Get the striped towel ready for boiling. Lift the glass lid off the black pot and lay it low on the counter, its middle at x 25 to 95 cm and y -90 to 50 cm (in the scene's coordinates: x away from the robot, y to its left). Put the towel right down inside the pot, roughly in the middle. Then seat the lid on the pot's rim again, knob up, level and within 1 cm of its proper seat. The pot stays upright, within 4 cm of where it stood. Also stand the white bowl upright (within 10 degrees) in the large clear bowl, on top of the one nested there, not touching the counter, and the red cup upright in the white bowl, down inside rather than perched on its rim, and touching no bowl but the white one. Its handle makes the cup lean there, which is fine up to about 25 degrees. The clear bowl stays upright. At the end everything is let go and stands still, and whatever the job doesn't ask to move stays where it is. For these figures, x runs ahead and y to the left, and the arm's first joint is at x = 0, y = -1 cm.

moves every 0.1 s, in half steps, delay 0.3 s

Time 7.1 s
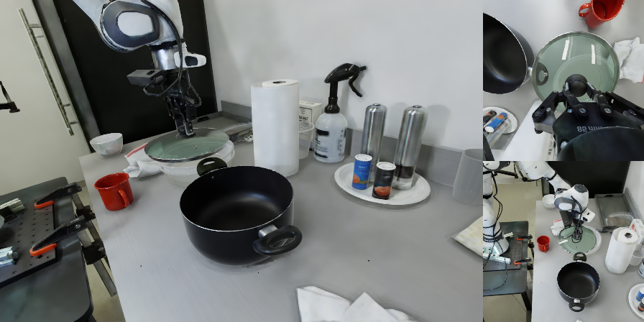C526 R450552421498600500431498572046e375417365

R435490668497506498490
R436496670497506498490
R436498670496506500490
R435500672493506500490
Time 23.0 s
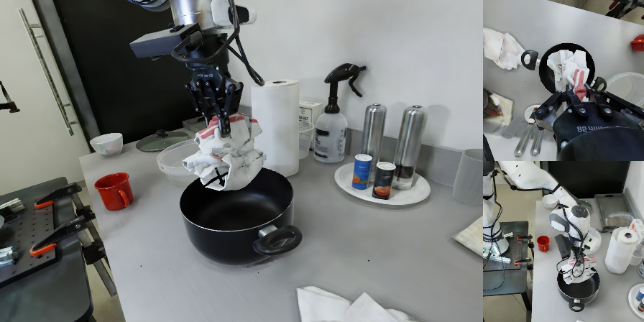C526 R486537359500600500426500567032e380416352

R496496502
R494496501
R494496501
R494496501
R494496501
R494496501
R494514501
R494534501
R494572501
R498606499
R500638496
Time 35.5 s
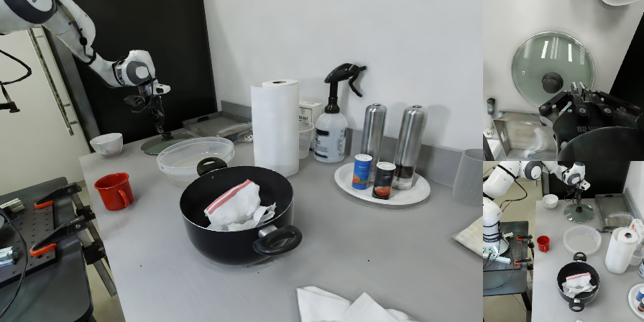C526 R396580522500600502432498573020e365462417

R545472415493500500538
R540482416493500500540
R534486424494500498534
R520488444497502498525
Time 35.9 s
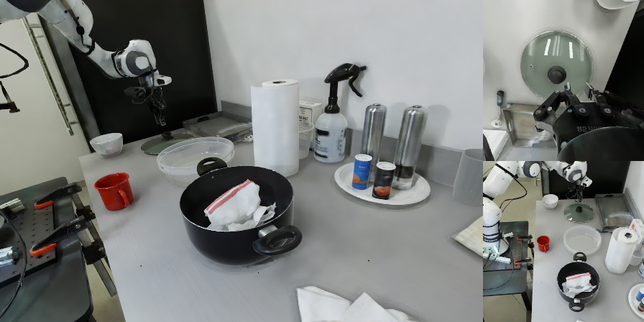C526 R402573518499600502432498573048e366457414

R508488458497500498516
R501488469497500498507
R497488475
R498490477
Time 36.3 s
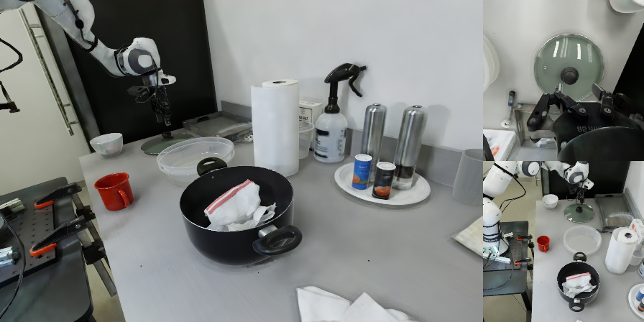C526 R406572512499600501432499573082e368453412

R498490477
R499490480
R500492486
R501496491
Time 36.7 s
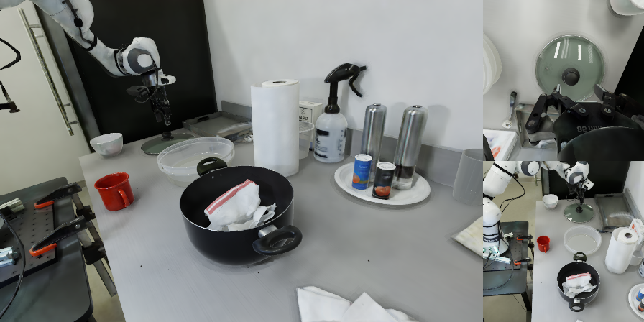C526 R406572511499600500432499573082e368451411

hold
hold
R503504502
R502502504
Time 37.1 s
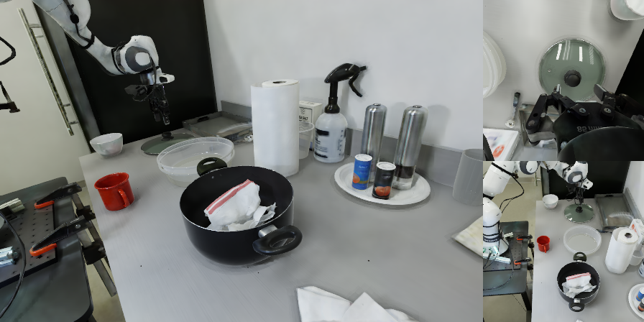C526 R406570509500600500432500573082e367449410

R502502504
R502502504
R502502504
R502502504
R502502504
R502502504
R503520507
R505540508
R505560508
R505576510
R504574512
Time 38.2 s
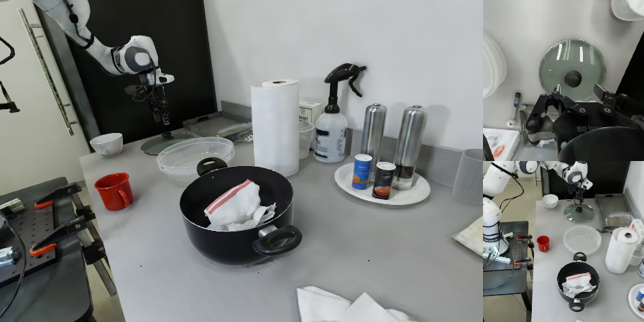C526 R406571508500600500432500573082e367450411

R503566514
R503544514
R502524515
R502510515
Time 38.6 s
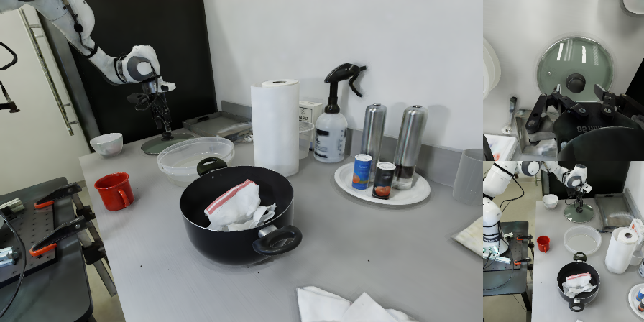C526 R406582507501600499432501573082e367455413

R500504514
R501504513502502504460
R501506510501502503460
R500508507501502503460
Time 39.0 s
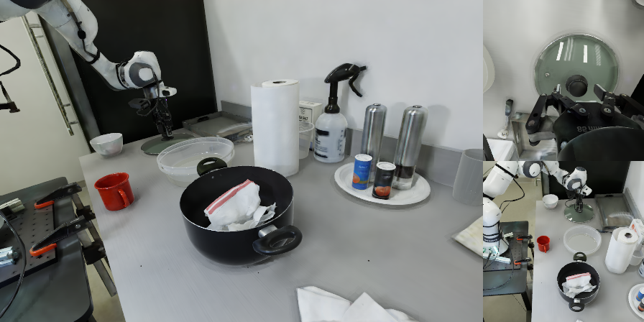C526 R406584508501600499431501573082e367457414

R498506506501502503460
R496504502501502503460
R496502502501502503460
R496500500501502503460
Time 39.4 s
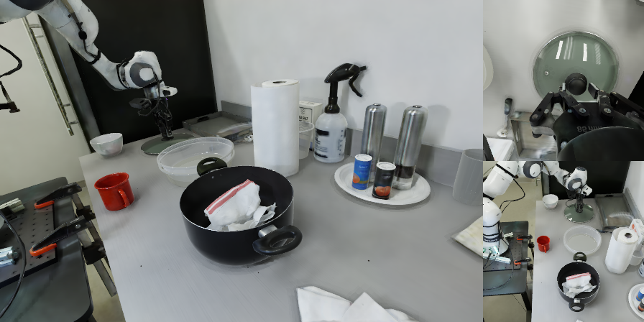C526 R407584509501600500432501573048e368458414

R496500500501502503460
R496500500501502503460
R496500500
R496500500
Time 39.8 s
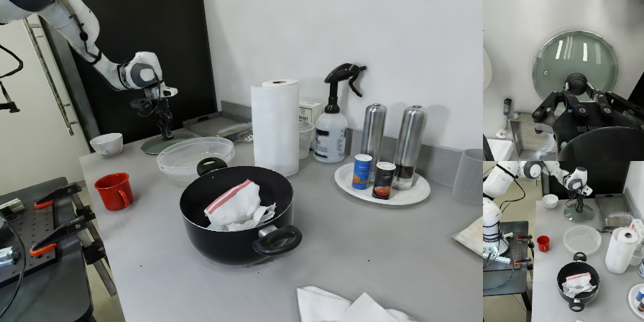C526 R407584509501600500432501573046e368458414

R496500500
R496500500
R494500498
R494502498
R494482498
R495462497
R508428477
R521394456
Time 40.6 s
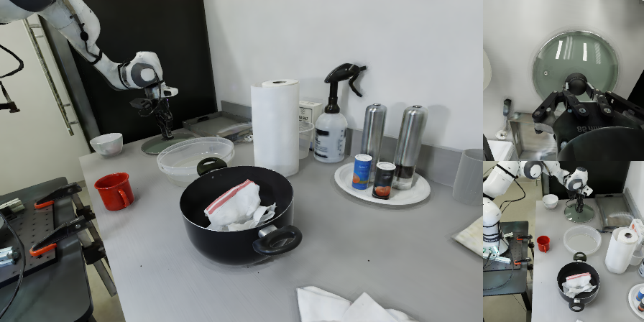C526 R407584510500600500432500574046e369458414

R544360417
R562334381
R577338343496494500490
R584350316494494498490
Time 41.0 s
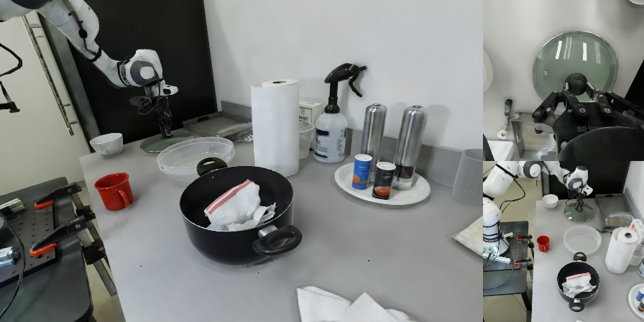C526 R408579509499600501434498575046e369453411

R586384299494494498490
R585414293496494500490
R584438290496492500490
R584450295497492498490
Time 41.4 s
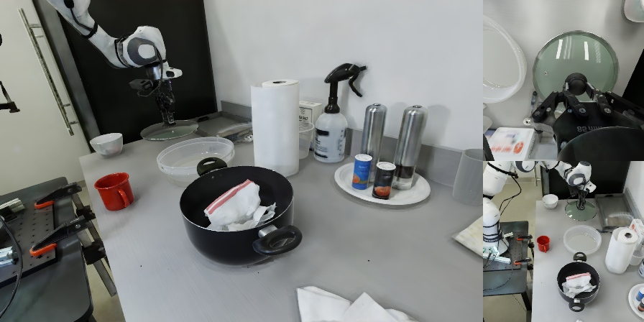C526 R421561490497600500435498576046e372438400

R584454302499492497490
R585454308500492496490
R586454313502492494490
R588452314502492494490
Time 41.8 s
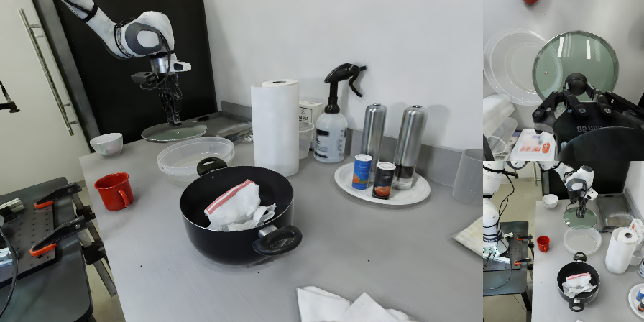C526 R434558462494600496435499576046e374428387

R587452316502492494490
R589452317500492496490
R589456317500492496490
R589458317500490496490
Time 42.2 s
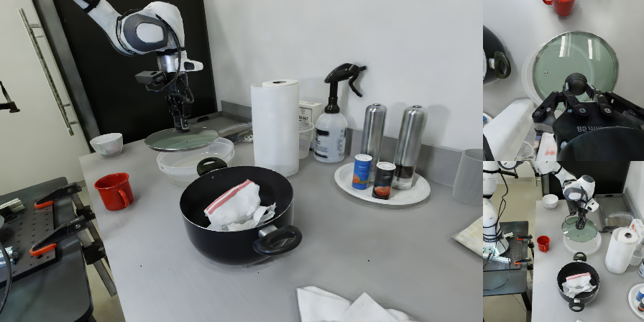C526 R448556436493600496435499576046e377423377

R589460317499490494490
R588462319498490496490
R587462320498492496490
R587462320498492496490
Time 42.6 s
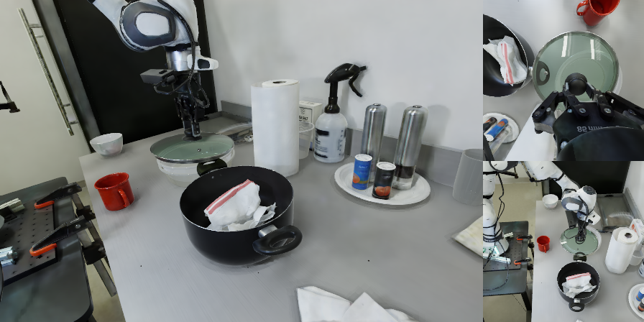C526 R462554411492600496435498576046e380421369

R588462321497492498490
R593462325497492498490
R591468340497492498490
R587476356498492499490
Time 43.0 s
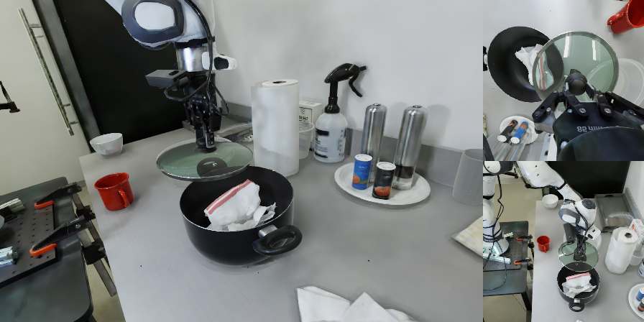C526 R475553384493600496435499576046e385421363

R570494395498492499490
R554506427497492501490
R535504461496494500490
R525494480497494498490e512508496
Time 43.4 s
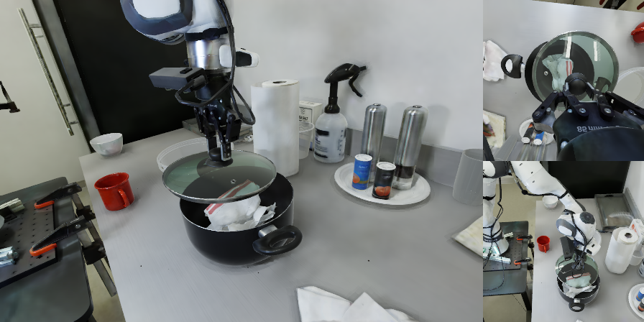C526 R486553361493600496434499575046e390423359

R521482490498494499490e503500492
R518474490499494497490
R519470486498494496490
R515470484498494496490
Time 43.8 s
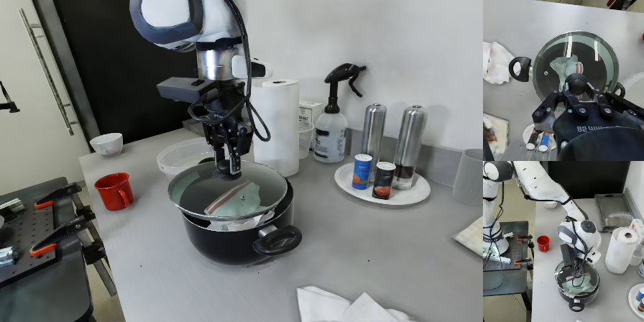C526 R488556359492600495434498575046e394425359

R510474485498494496490
R501478487
R497484491
R493490496
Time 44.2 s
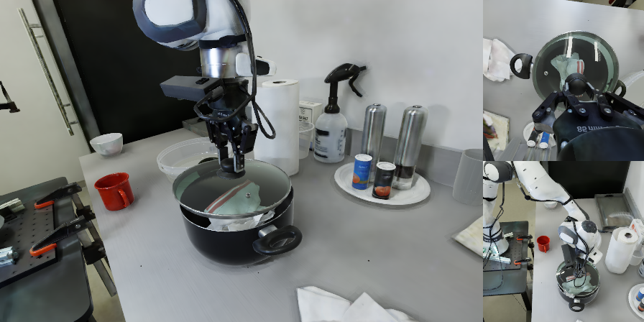C526 R491554358493600495433500574046e394425359

R492496497
R491500499
R492504497
R494504498
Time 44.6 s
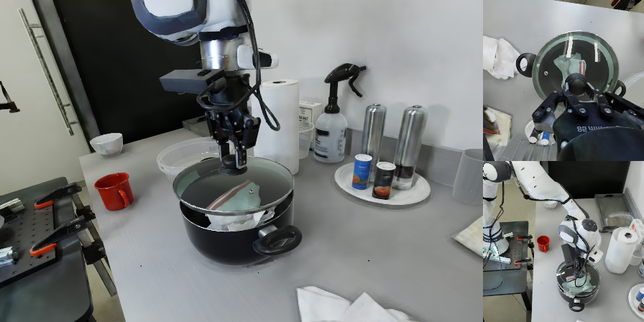C526 R491552357494600494432500573046e393424358

R496502500
hold
hold
hold
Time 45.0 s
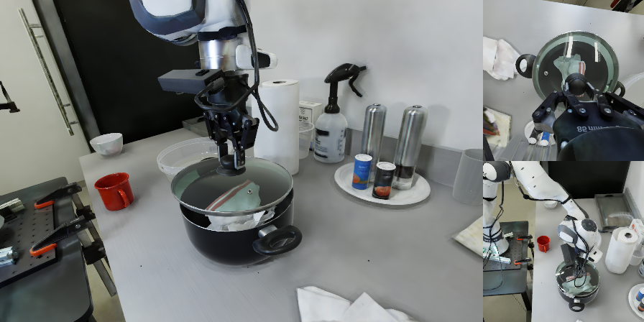C526 R490553357493600494432500573046e393424358

R503500502
R503502502
hold
hold
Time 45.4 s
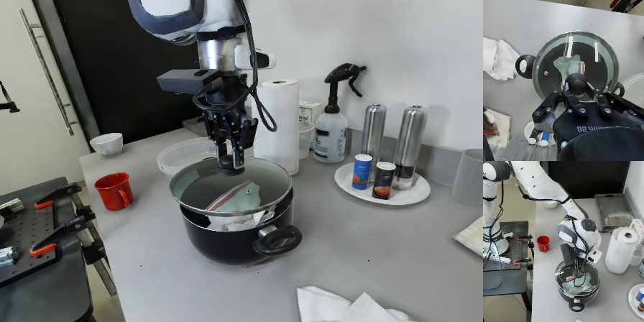C526 R490552357493600494432500573046e393424358

hold
hold
hold
hold
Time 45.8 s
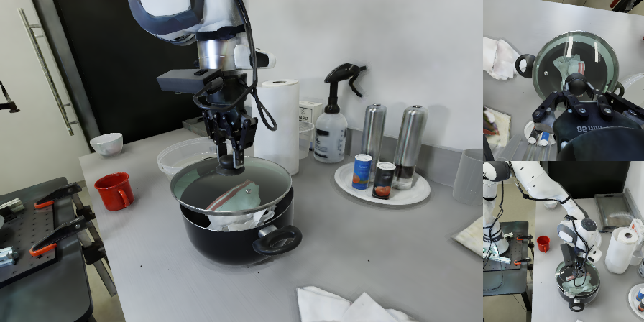C526 R490552357494600494432500573046e393424358

hold
R502518501
R504534500
R508540505
R513542509
R516540512503502499490
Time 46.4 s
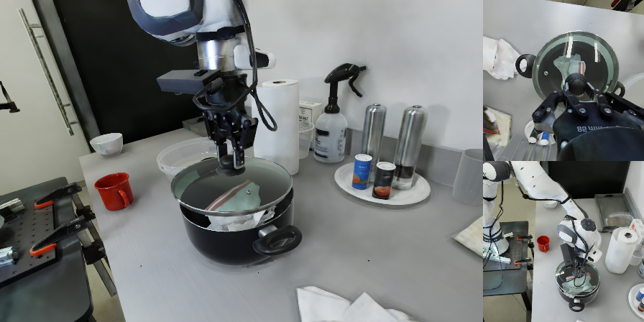C526 R490553357494600494432501573046e393424358

R516534515507502497490
R513532513512502493490
R508530510516500489490
R503526507515500491490
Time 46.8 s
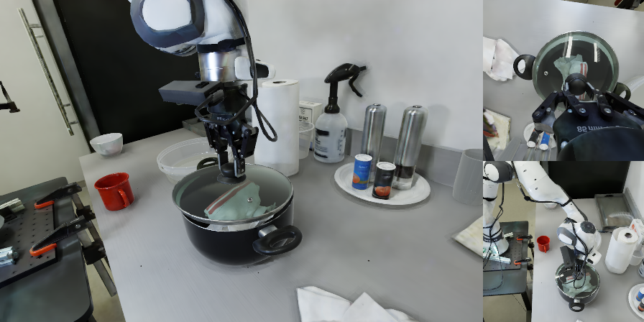C526 R490558357495600493432502573046e395426359

R500518504510502495490
R500510504508502498536
R501508506506500499536
R501508506506500499536
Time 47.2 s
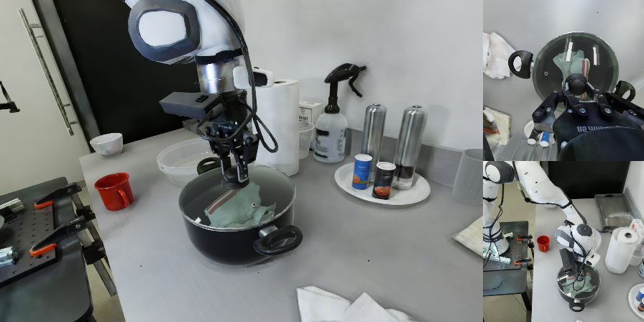C526 R491560357499600497432502573046e395426359

R498510506506502502529
R494512506506502502520
R493512503503500502511
R494510501
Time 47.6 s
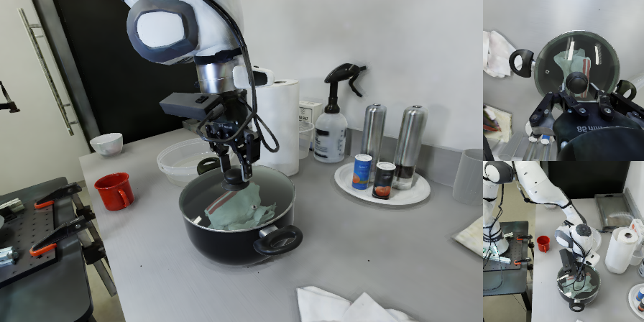C526 R492560358501600498432502573070e395426358

R496508502
R499506502
R502504501
hold
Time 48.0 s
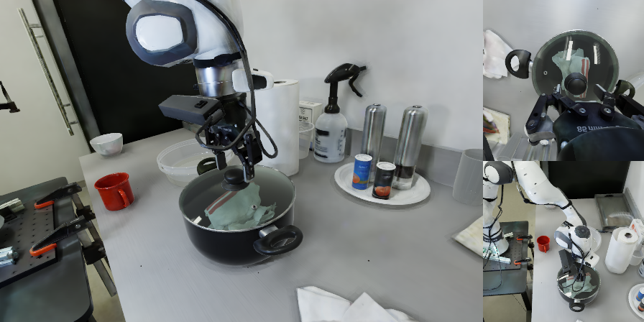C526 R491561358500600500432500573081e396426358

hold
hold
hold
hold
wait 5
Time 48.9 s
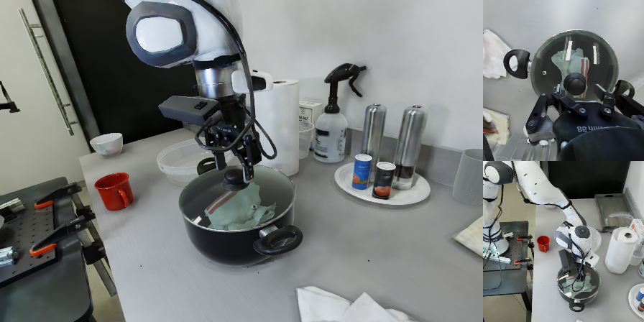C526 R491562358500600500432500573081e396426358

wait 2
R503480499
R503460499
R499426502
R488396504
R464396522
R442408539
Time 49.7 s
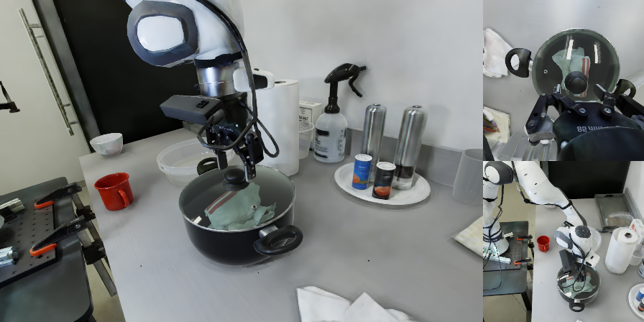C526 R493558358502600500431501573081e394425357

R409446568498500506500
R380480587498498506500
R355504607500494507494
R345514617500492507494
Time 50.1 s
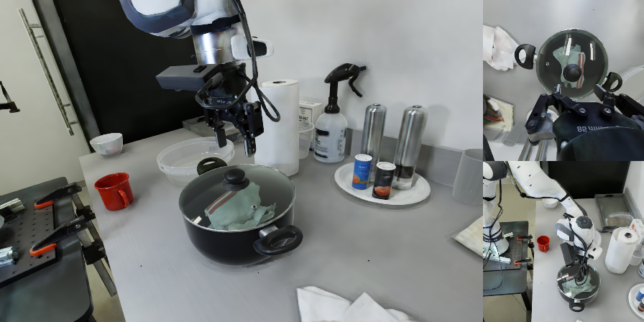C526 R491547364502600501430500572081e388421356

R343512623500490504492
R346510622501488503500
R347506620502488501495
R348504619503486502500
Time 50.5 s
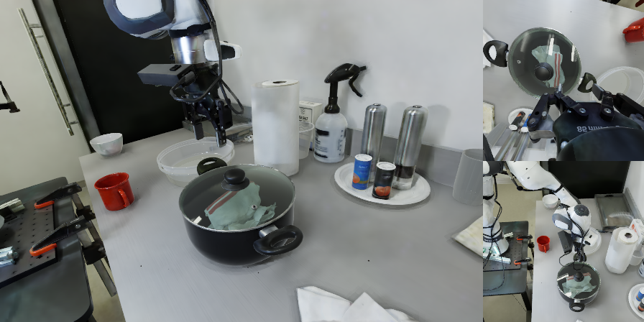C526 R473550382497600502426496568075e380417357

R352504616503484502495
R355506616503484502500
R356506617502484504494
R355508619504484505500
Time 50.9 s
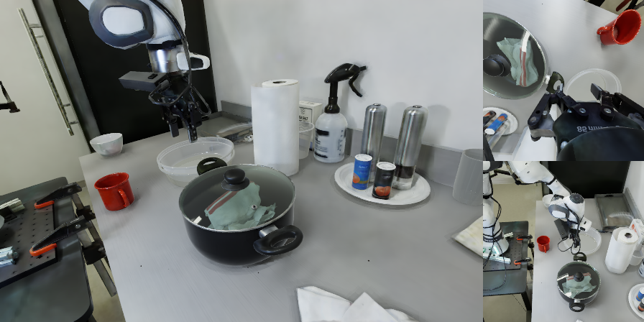C526 R452553403494600504420493560070e374415358

R356508621504484505495
R359510621504484505500
R361512620504484505495
R366518621503484507500
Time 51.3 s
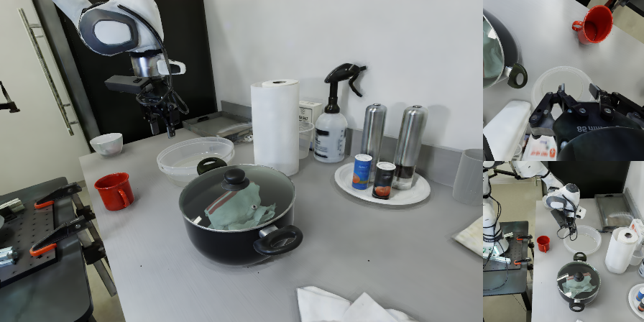C526 R432555423491600505414490550064e369414362

R369522623503484507495
R373524628500484507500
R377524633500486507495
R378526635500486507500
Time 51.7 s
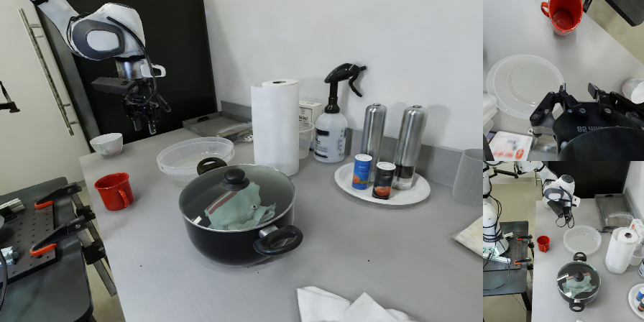C526 R411557442487599506409486539058e366415367

R377526637498488506494
R377528637498488506500
R375528639498490506494
R375528639498492506500
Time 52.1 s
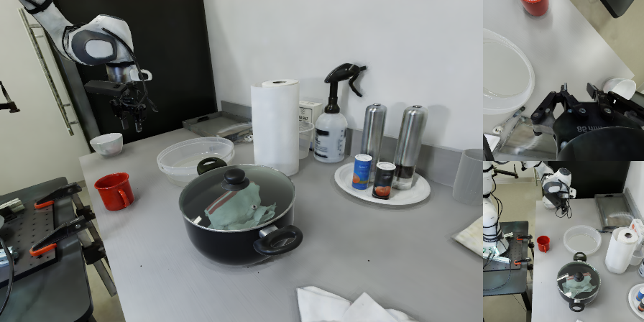C526 R391559461484598506406483528053e365418377

R389526626497494505500
R399524613495496504500
R425520587493498503500
R445516564493500500500
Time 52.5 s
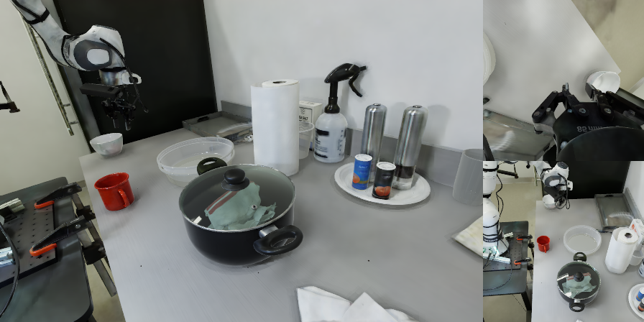C526 R372563481481598507404480521047e363424388

R472510537493502500500
R490504515491502499500
R499500502491502499500
R500496496492502497500
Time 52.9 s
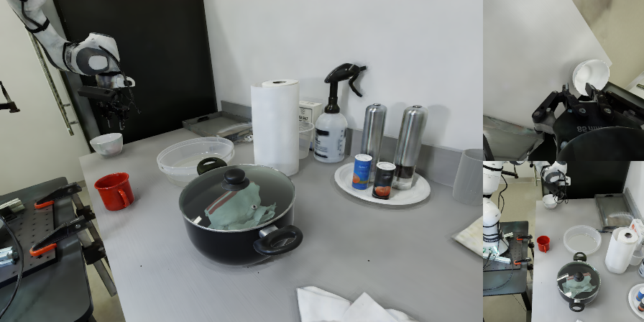C526 R361565494479597508404478519047e361430395

R503496492492502497500
R501498491492502497500
R501498491494502498500
R500498496
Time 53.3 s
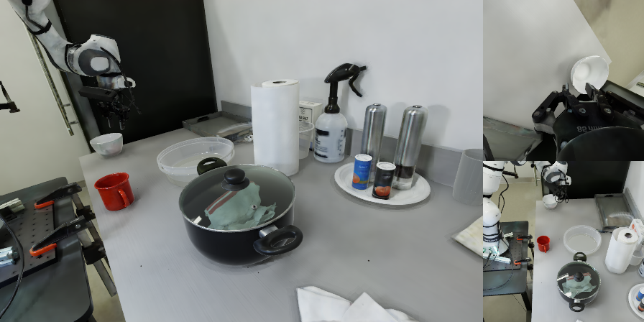C526 R361566495479598506404478519047e361431397

hold
hold
hold
hold
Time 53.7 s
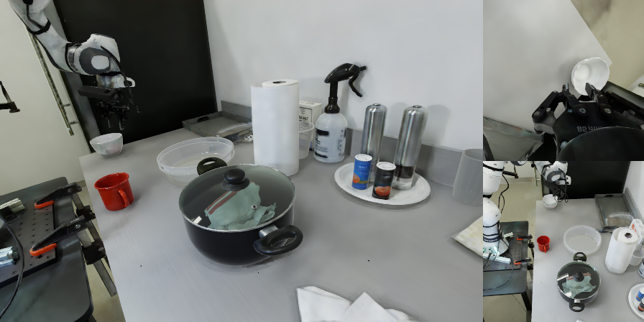C526 R361565494479598504404479520047e361431397

R497520498
R494540498
R488570500
R483590504
R482592510
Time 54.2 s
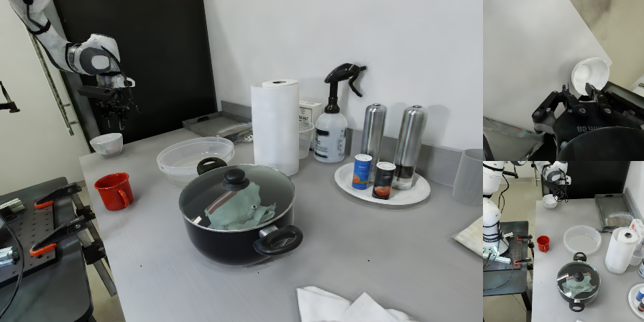C526 R361567493479598503404479521047e362432398

R483582515
R489554517
R493528519506500499500
R496510517507500497460
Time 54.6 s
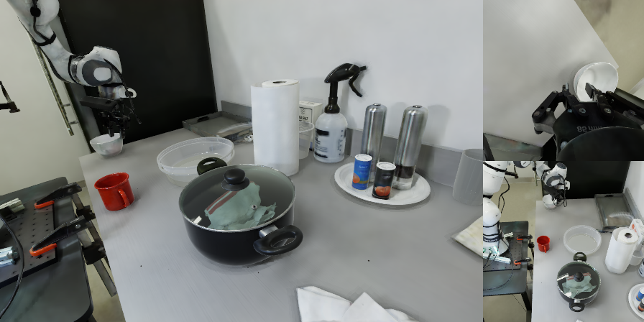C526 R359578492479598502405479521047e362437402

R497502515507500497460
R497502512507498497460
R496502509505498496465
R497504508504498498474
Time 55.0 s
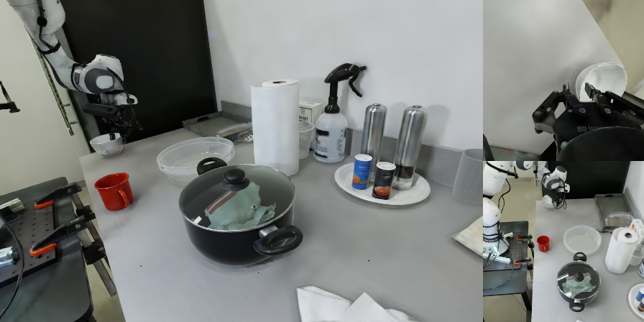C526 R358582493479598502405479522030e363440404

R498504503503500499484
R503506499501500498494
R504506498500500500494
R504506498500500500494
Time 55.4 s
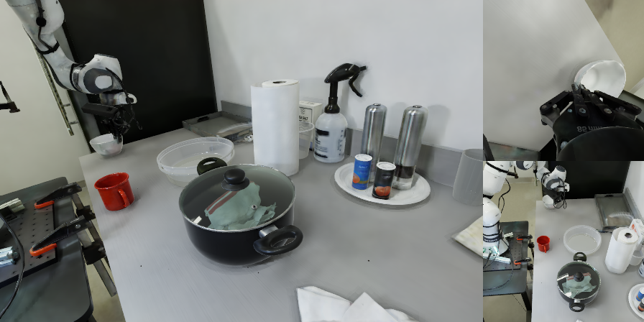C526 R357582494479598504404479521005e362440405

R504506498
R504506498
R504506498
R504504498
R504504498
R504504498
R504484498
R504464498
R522440488
R539418480
R577410457500496500494
R607408433499492502494
R638412408498488503494
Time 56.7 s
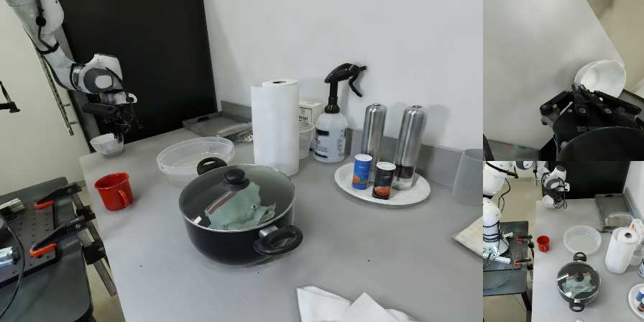C526 R360580495481598505404480521005e363438403

R655418395497486505494
R658420390497482505494
R653420391497478505494
R648420395498476506494
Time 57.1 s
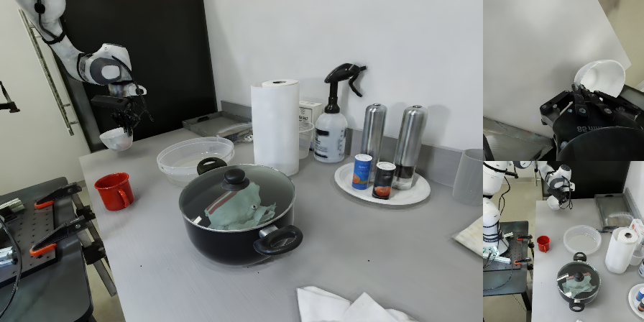C526 R380573487482598505403481518005e368433397

R644422398498474506494
R645424400498474506494
R648424402497472505494
R651428409498472503494
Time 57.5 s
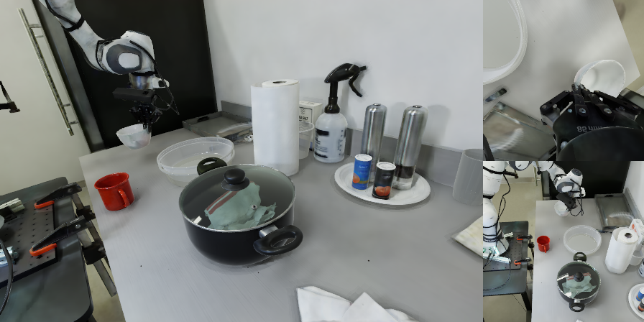C526 R407567473481598503402481510005e375429389

R653430413498474503494
R655438414500476504494
R657444415498476506494
R656454419498478506494
